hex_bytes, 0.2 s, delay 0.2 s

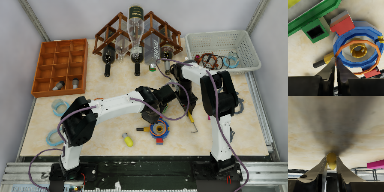R 178 946 429, 9 96 -28, 94 1 33, 14. L 1 899 367, 13 97 22, 84 1 -54, 3. Camera 957, -3 87 48, 100 4 0

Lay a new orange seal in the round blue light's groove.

800800800800800800A1A7F781884F7EE7EC7EEFFF
